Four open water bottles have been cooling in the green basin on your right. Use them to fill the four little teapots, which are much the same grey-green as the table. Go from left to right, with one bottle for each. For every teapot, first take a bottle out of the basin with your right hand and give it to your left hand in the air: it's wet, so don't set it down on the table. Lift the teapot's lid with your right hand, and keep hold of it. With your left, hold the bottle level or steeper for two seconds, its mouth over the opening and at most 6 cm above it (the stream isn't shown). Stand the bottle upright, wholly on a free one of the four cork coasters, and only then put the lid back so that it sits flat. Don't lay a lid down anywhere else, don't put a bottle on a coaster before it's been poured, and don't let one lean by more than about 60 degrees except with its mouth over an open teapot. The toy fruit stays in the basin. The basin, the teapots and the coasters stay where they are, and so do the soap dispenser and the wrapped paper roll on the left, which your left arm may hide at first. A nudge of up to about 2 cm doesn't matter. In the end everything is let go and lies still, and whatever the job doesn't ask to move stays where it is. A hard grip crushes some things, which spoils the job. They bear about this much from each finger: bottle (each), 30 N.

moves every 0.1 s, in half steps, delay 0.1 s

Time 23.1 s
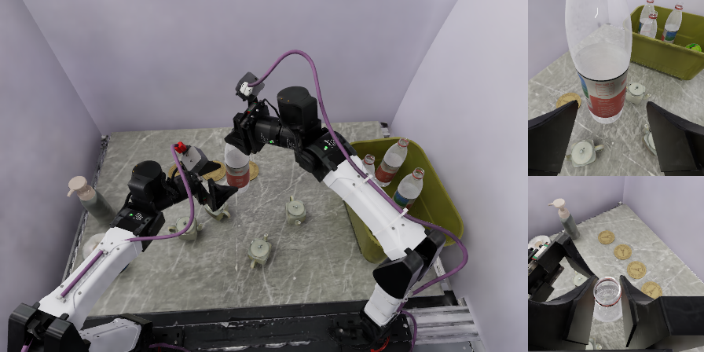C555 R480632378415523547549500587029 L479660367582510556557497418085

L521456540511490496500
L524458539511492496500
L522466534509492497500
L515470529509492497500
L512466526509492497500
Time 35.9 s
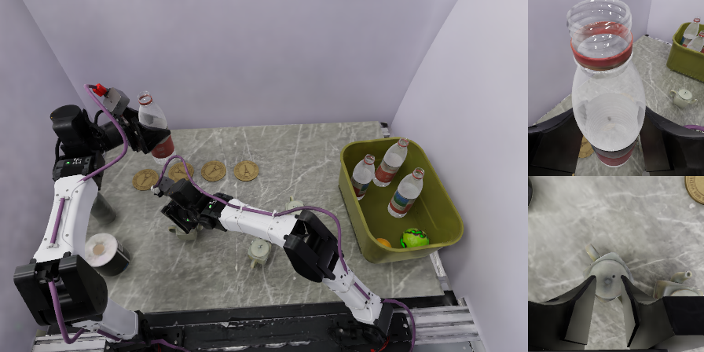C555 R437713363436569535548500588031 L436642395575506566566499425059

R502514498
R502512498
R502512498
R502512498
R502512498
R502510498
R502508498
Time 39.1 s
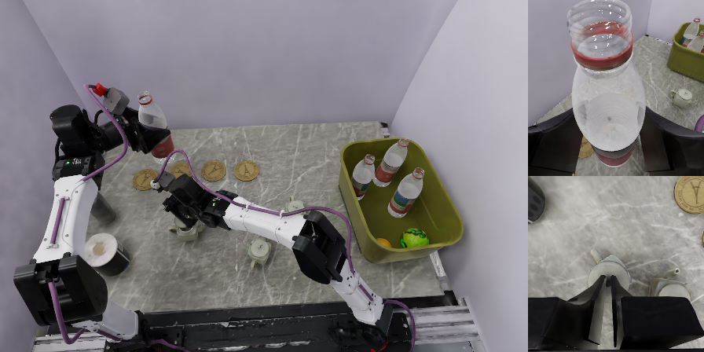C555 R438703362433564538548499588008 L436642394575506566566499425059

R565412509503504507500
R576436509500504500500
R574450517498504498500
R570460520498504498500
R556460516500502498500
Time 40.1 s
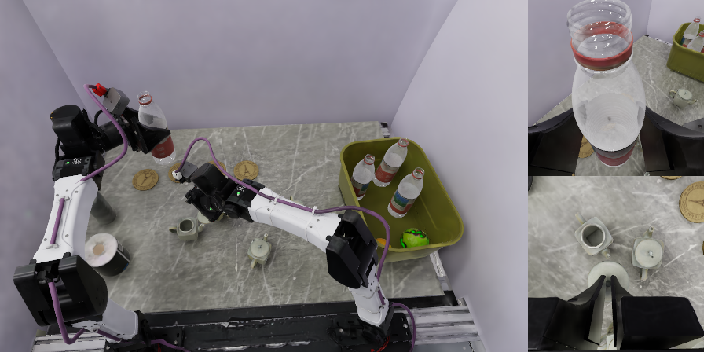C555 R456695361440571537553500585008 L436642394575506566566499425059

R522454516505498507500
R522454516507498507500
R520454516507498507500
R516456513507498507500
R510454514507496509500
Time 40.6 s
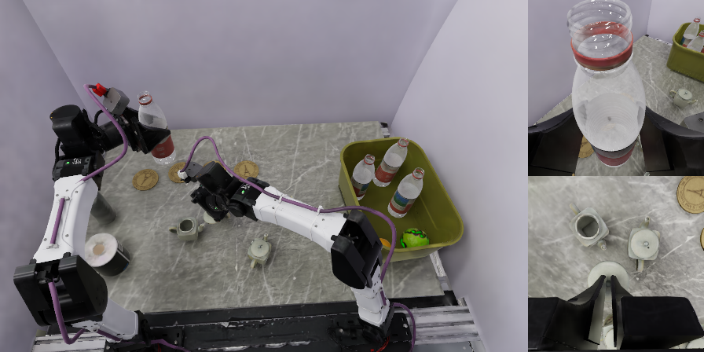C555 R461695361442573537553500585008 L436642394575506566566499425059

R504456515507496509500
R502458514507496509500
R500458514508498512500
R499456516508498512500
R497456516508498512500
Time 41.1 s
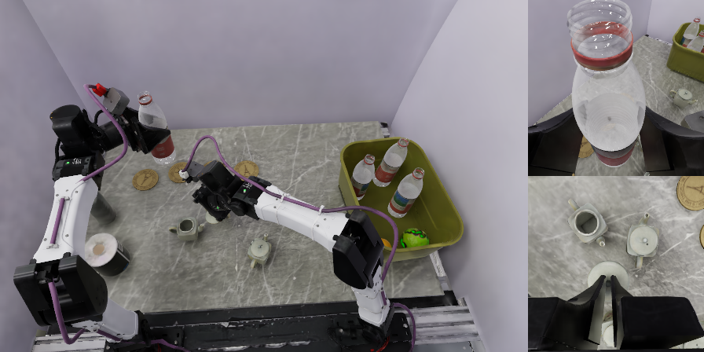C555 R462694361443574536553500585008 L436642394575506566566499425059

R494464513507498509500
R490478508505498507500
R489488504503498505500
R489492504
R491492503
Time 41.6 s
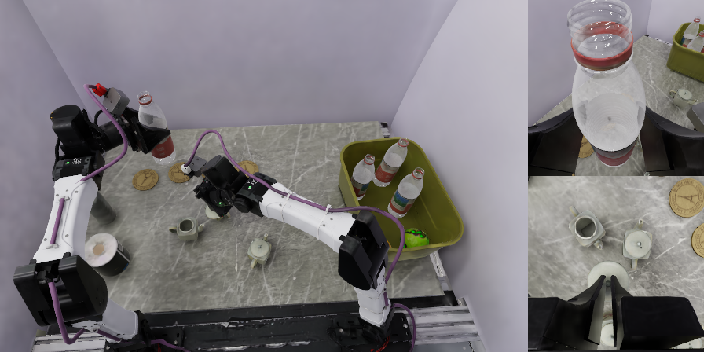C555 R462690362440571537552499586008 L436642394575506566566499425059

R493496503
R496500501
R498506500
R500508498
R500508498
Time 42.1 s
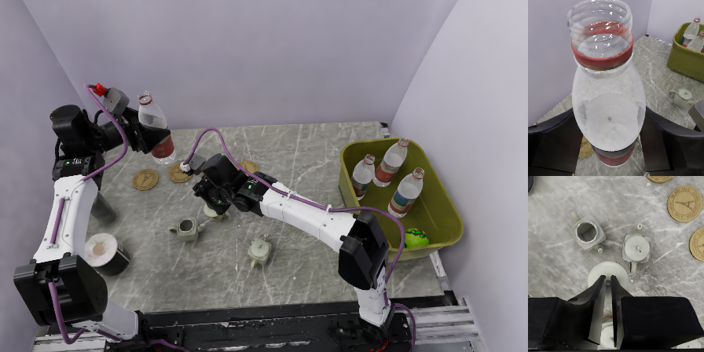C555 R461689363438569538552499586008 L436642394575506566566499425059

R500508498
R500508500
R500508500
R500506500
R500506500
R502506500
R502506500
R500506500
R500506500
R500506500 L495522491503500507500
R502506500 L493542485507500515500
R502504500 L490568474512498524500
L487574469517498529500
L487572469519498532500
L484572473522498534500
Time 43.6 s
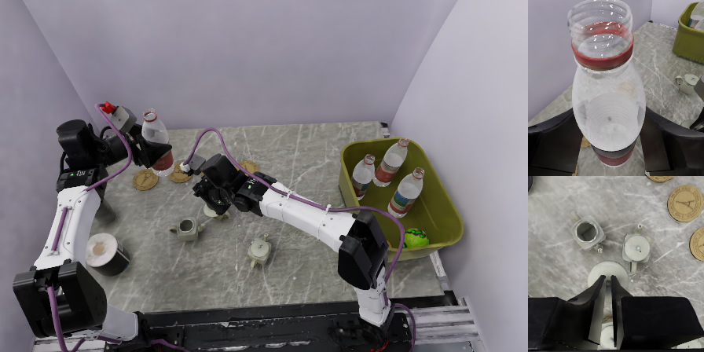C555 R461689363439569538552499586008 L435653390574511566566507425059

L484574477524498537500
L484578477524498537500
L483576479526498537500
L481574479528498537500
L481568480530498538500
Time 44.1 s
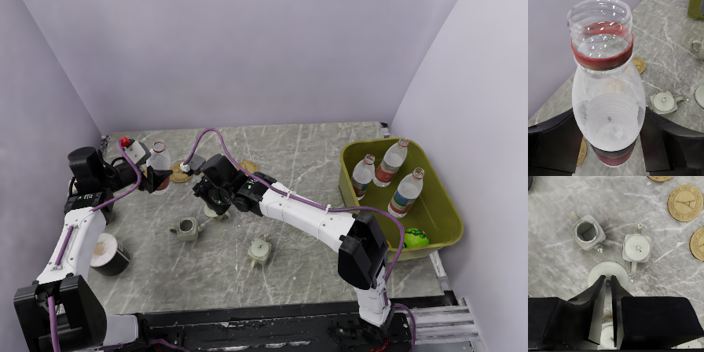C555 R461689363439569538552499586008 L433670383571520568563525427059

L481568480530498538500
L481566482532500540500
L481566482530500540500
L480566484530500540500
L480566484530498540500
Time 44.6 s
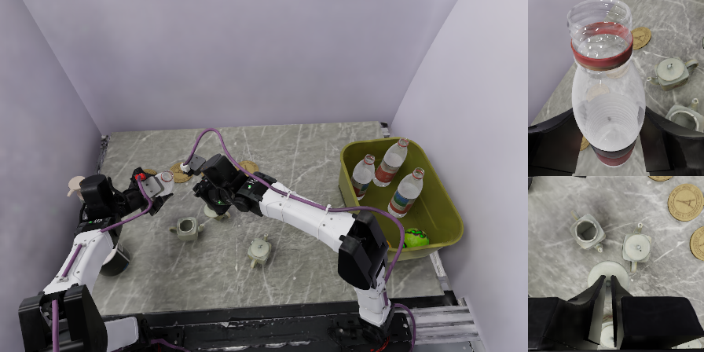C555 R462689363439570538552499586008 L430687376565527571557545431059

L480564484530498538500
L475554490533500542500
L474540500535500547500
L476516508532500538500
L477504516532500540500
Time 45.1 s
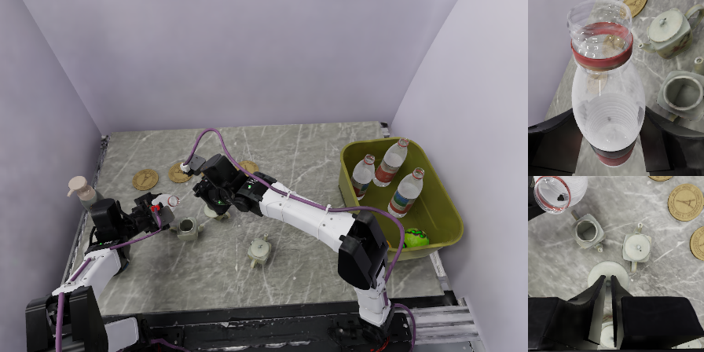C555 R462689363439570538552499586008 L427702370559532574545563437059

L476498520531502544500
L474500522530502550500
L476508520530502552500
L483510515522502538500
L485514514520502536500
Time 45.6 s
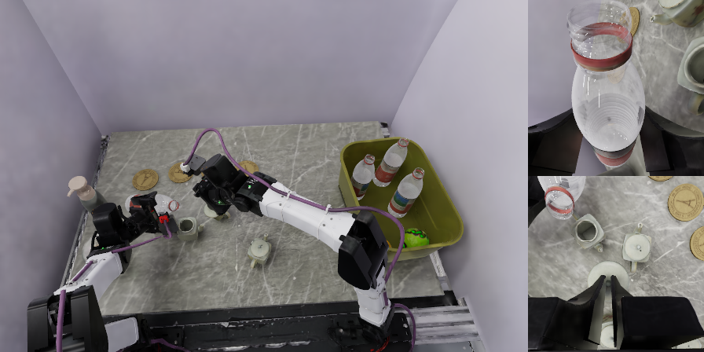C555 R462689363439570538552499586008 L422703372550534580526582449059

L489516514518502536500
L492516513517502533500
L494516513518502538500
L494514513521502540500
L496510513521502540500
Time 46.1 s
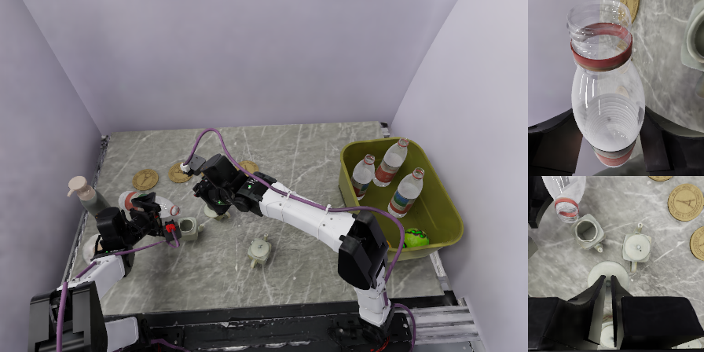C555 R462689363439570538552499586008 L420705373543536583509590456059

L496506513521502540500
L496498513522502538500
L496496513522502538500
L498498512522502538500
L500500510520502538500
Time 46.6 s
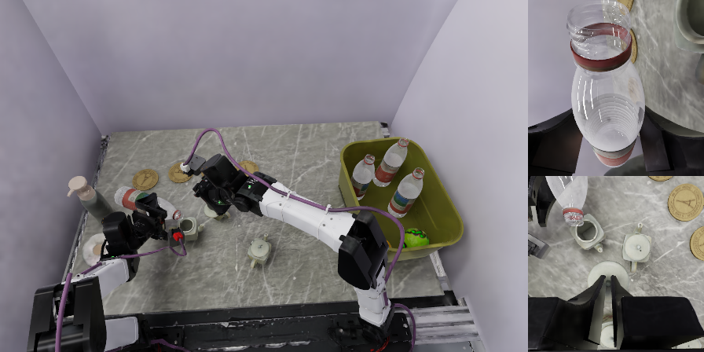C555 R462689363439570538552499586008 L418707374536536586489593466059

L502498511519500534500
L502494511519500532500
L502492511514500523500
L501494508512500514500
L501494508507502507500
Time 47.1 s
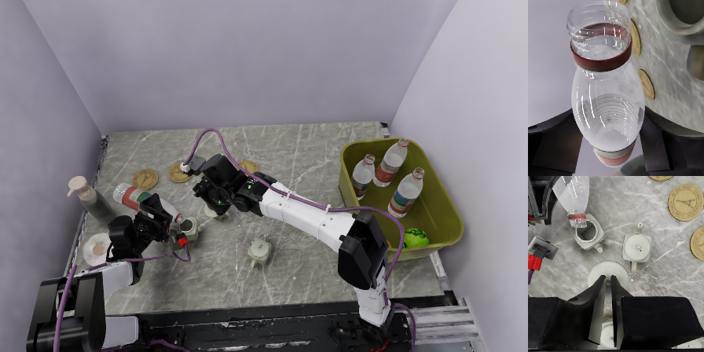C555 R462689363439570538552499586008 L418707374530535589472592473059

L503498507505502505500
L505500507
L505500505
L505500505
L503498505
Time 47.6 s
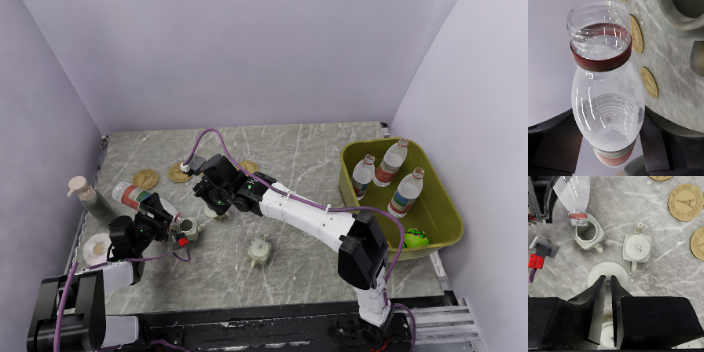C555 R462689363439570538552499586008 L418707375529534589470592474059

L504498503
hold
hold
hold
hold
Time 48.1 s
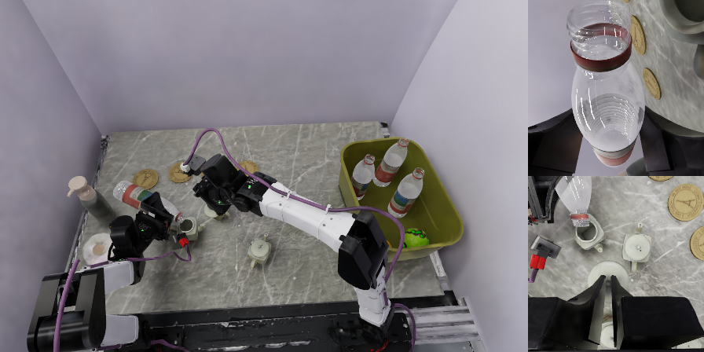C555 R462689363439570538552499586008 L419707375529533590469592476059

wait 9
L500500500495500491500
L500500500493500485500
L500500500488500476500
L502496500485502467500
L506488503485502459500
L505480505484502455500
L510478502482504450500
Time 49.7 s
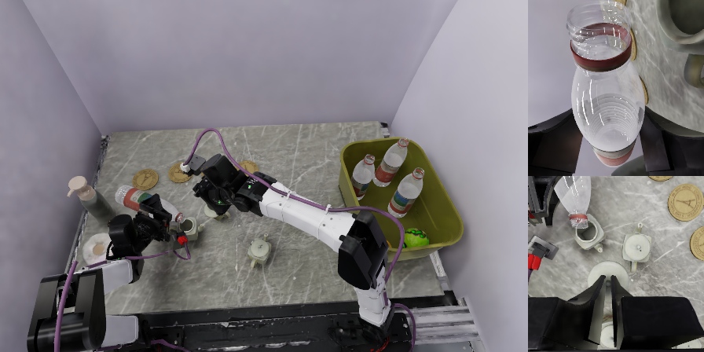C555 R462689363439570538552499586008 L419709374533536587482593468059

L514478498479504446500
L519476495475504443500
L524472492474504441500
L526470490474506441500
L527470486474504441500
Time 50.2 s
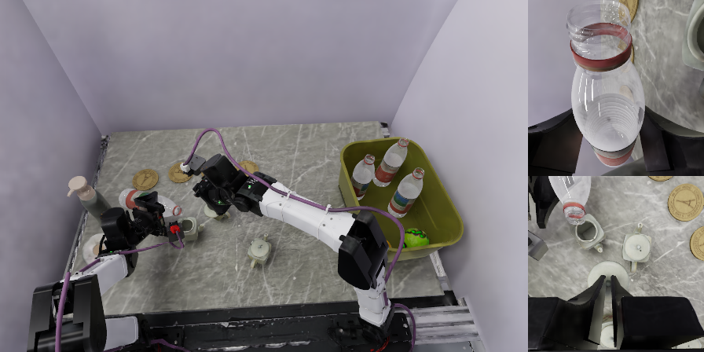C555 R462689363439570538552499586008 L420706375543535583508590457059

L529476485472506440500
L533476483472506440500
L526472492476500441500
L520468501480496440500
L496460526488486443500
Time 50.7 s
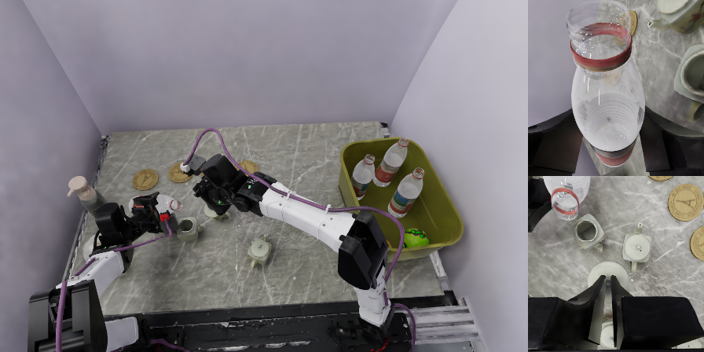C555 R462689363439570538552499586008 L424704373553533579535576445059

L475450549497476447500
L460444568502468452500
L452442577506464454500
L444436580508460457500
L437434582509456459500
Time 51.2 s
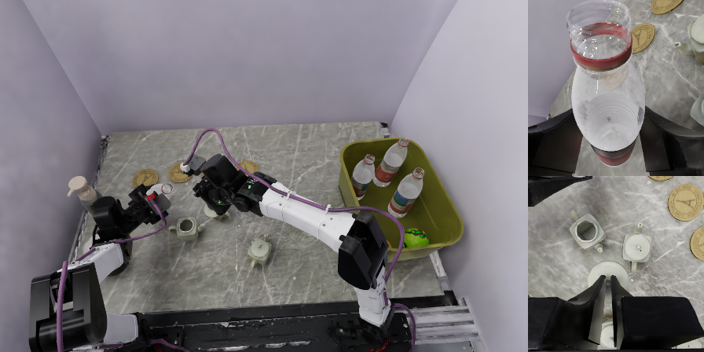C555 R462689363439570538552499586008 L421700381548523585563559449059

L433436582509454459500
L431438579509454459500
L431440579509454457500
L434442578509454457500
L434440578509454457500
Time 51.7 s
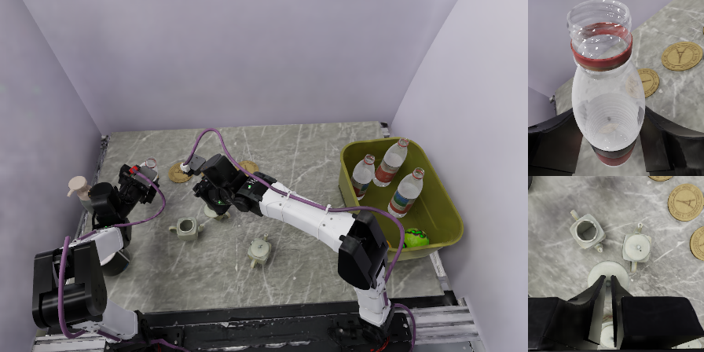C555 R462689363439570538552499586008 L411694395529513595585543468059

L432442576509452459500
L434442576509454459500
L436446574507454459500
L437458572505454458500
L437470568504454456500
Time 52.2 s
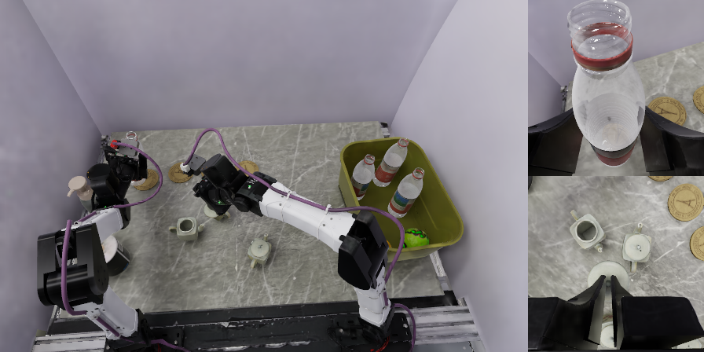C555 R462689363439570538552499586008 L400685409505505600597524494059

R478512498502500502500 L440506563501458458500
R458524495 L443536557501460460500
R434538495501496504500 L459564538499470471500
R414544491503496507500 L474570522501480482500
R409540488505496509500 L486554510508488491500
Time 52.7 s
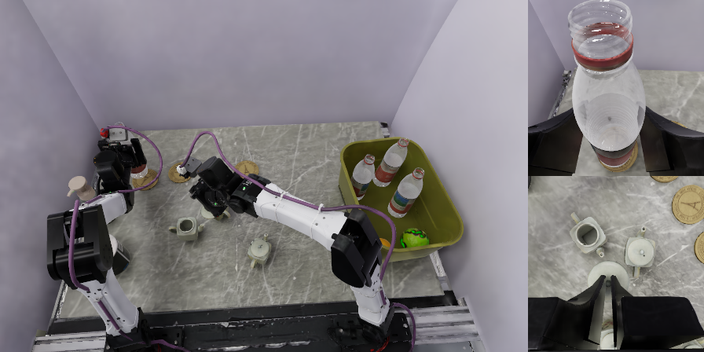C555 R457694363439570537551499586008 L392692419484509598599504516059

R414534493505498509500 L491528507513494496500
R425522499506500511500 L493518503513496496500
R436516505506500511500 L495510503511498498500
R449514503505502509500 L495504503511498498500
R455508502505502507500 L496502501509498497500
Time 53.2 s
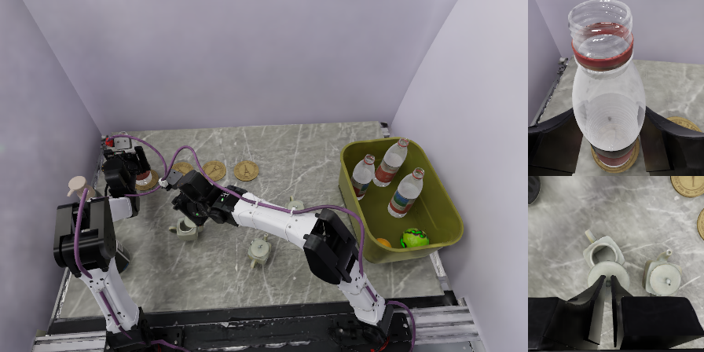C555 R444703361436569535548500588008 L391701420481509598598502518059

R461506501505502507500 L496506501509498497500
R469506501503502507500 L496508501506498499500
R477508502503502505500 L496508501506498499500
R479510504 L496508499
R479510504503502505500 L496506499
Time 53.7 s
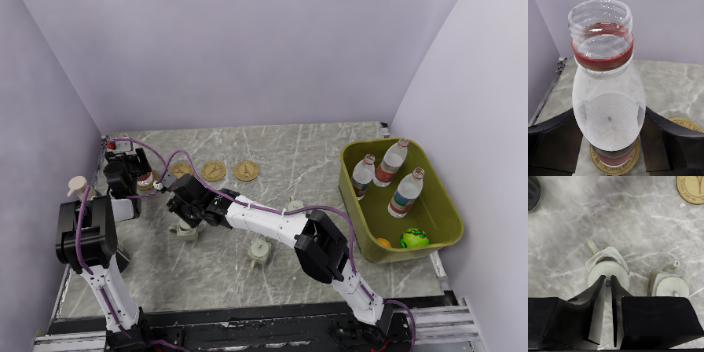C555 R440706362436568535547500588008 L391704420481508598598502519059

R479510504 L496504499
R481506503 L496504499
R484498501503502505500 L496504499
R484494499503502505500 L496504499
R486490500503502505500 L496504499
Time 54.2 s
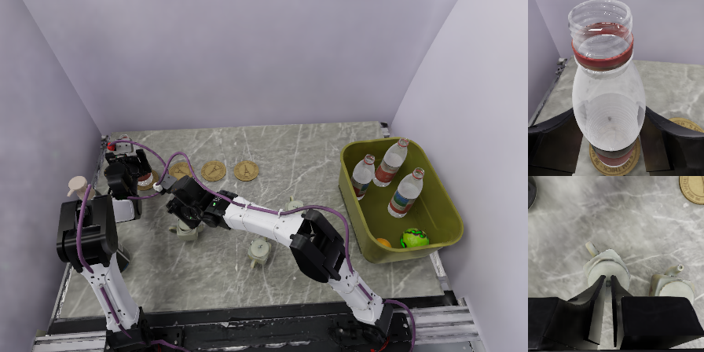C555 R439709362436568535547499588008 L391704420481506598598502519059

R486492500 L496504499
R486494498 L496504499
R488496498 L496506499
R492498497 L496506499
L496506497
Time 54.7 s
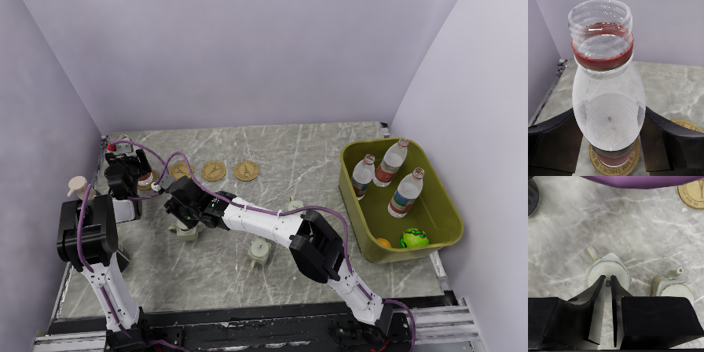C555 R438708362435567536548499588008 L391704420481505598598501519059

L498506498
L498506498
L498506498
L498506500
L500506500
L502506500
L502506500
L500506500
L500504500
L500504500
L500504500
L500504500
L500504500
L502504500
L500504500
L500504500
L500504500
L502504500498500500526
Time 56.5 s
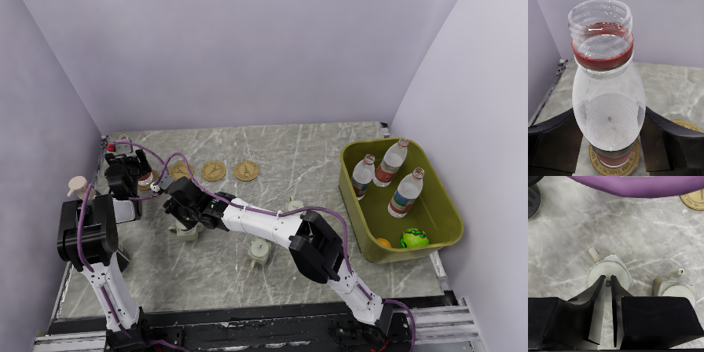C555 R437708362435566537548499588008 L390704420481504598598501519059

L500504500498500500526
L500500500498500500521
L498488502
L500480502508500501500
L499478504508500501500
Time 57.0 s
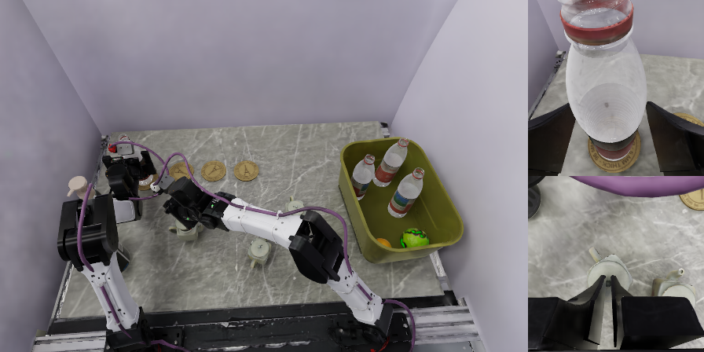C555 R437708362435566537548499588008 L391707420481509598598501519084

L499478504508500501500
L501460494508500501500
L503442484508500501500
L507418473508500501500
L508394463506500501500
R500508498 L508378463506500501500
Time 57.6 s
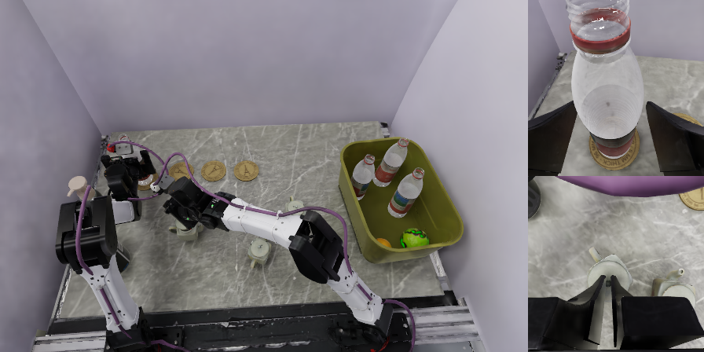C555 R437708362435566537548499588008 L391703418481508598598501519084

R500514498 L506384463
R502520498 L506410465
R502524498 L506432466492500499500
R500522498 L507444471490500498500
R498514500500500500500 L506444475492500499500
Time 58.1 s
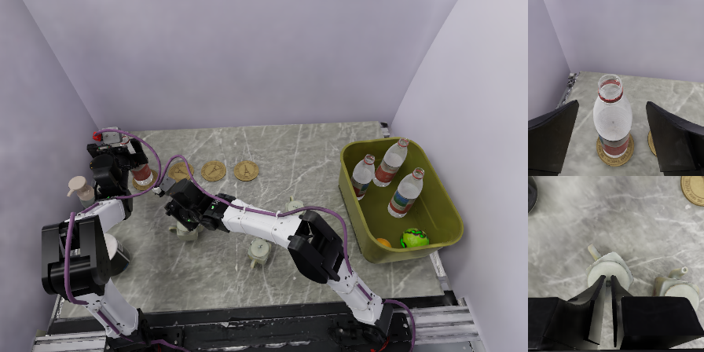C555 R438711362435567536548499588008 L392683413481503598598501519084

R496510501 L505440481
R496508501 L502446486
R496512501 L502450486
R496516501500500498500 L500456488
R496518501 L502456488
